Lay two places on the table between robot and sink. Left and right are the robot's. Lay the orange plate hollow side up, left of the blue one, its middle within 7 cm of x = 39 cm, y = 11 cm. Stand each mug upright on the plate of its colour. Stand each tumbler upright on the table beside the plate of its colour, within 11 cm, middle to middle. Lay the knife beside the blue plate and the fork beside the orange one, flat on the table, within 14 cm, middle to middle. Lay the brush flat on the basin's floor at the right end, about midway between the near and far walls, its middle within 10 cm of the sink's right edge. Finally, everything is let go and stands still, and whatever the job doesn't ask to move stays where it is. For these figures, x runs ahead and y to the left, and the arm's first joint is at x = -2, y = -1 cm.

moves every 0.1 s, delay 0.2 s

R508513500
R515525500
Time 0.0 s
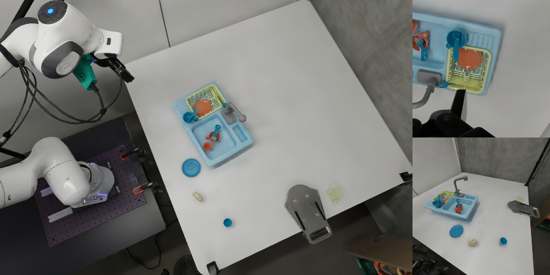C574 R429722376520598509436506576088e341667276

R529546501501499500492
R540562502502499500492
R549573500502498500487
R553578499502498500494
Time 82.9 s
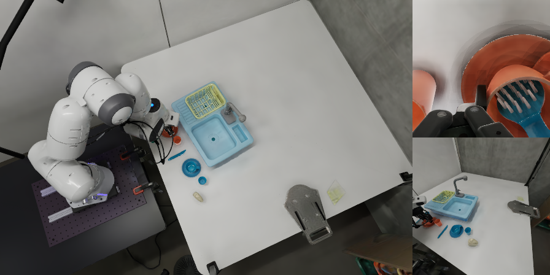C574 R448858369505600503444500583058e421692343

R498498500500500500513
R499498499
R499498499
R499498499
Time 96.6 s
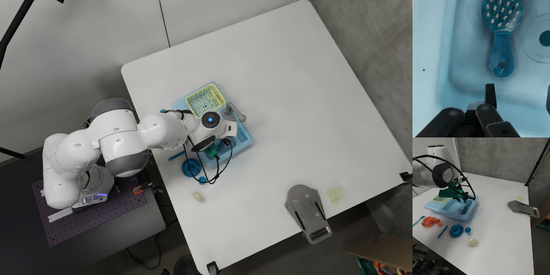C574 R517835349516598507434505575045e438689308

R444444541497510509523
R452451536498510508518
R464463527499508507510
R474473521500507505500
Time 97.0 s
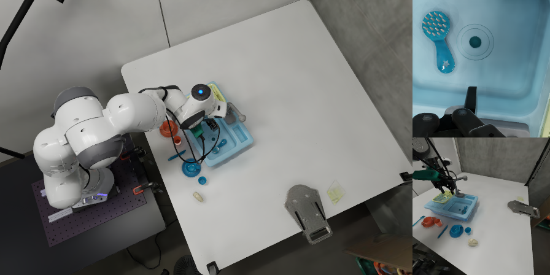C574 R498813363506600501441503581076e421673311

R483484515501506504506
R488490513502505503506
R493496510502503502506
R495498509502502502500
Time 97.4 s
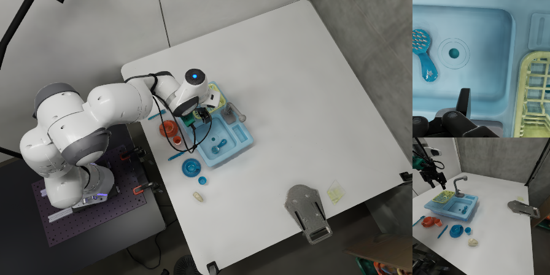C574 R491804368502600498445502584082e414669311

R497499509502502501500
R497499509503502501500
R498499509503502501500
R498499509503502501500
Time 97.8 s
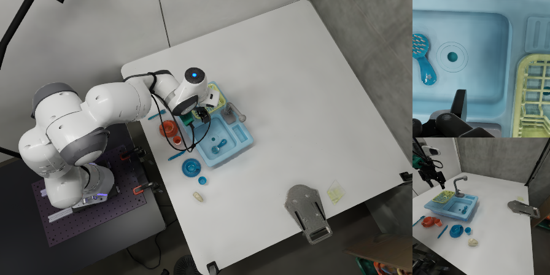C574 R490804368501600498446502584088e413668311

R499499508
R500499506
R502500503
R503500501
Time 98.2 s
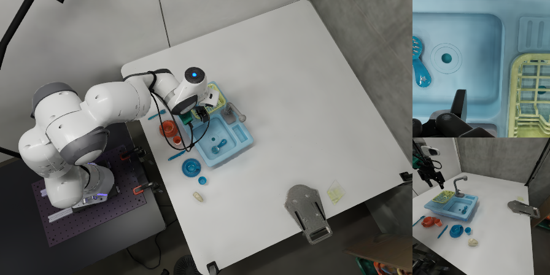C574 R488803370499600499448500585088e413668311

R504501500
R504501500
R504501500
R503501501
R502501501
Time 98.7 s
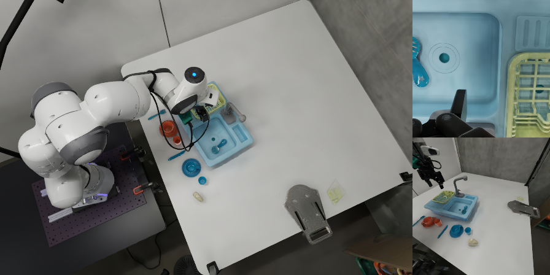C574 R489803370500600500448500586088e413668312

hold
hold
hold
hold
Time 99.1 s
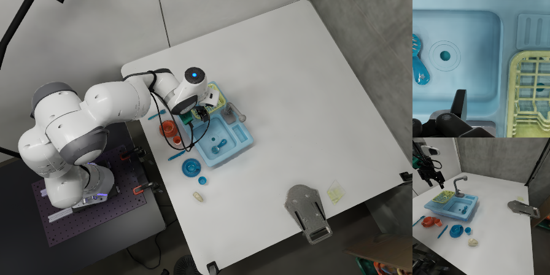C574 R489803370500600500448500585088e413668312

hold
hold
hold
hold
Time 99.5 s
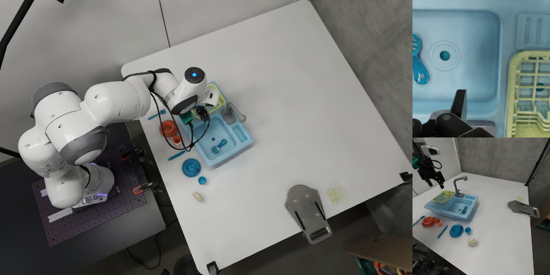C574 R489803370500600500448500585088e413668312

hold
hold
hold
hold
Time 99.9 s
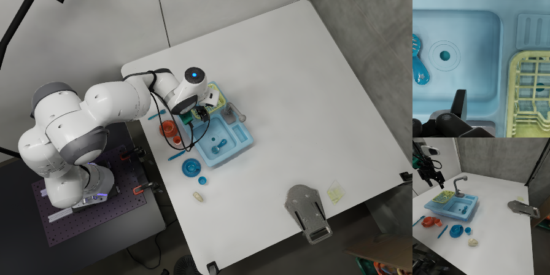C574 R489803370500600500448500585088e413668312

hold
hold
hold
hold
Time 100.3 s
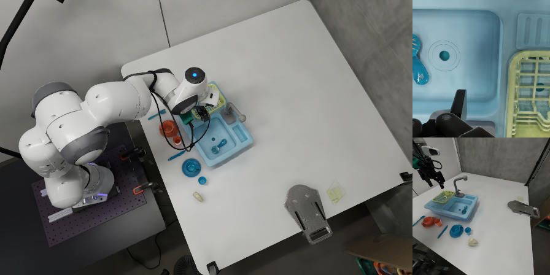C574 R489803370500600500448500585088e413668312

done
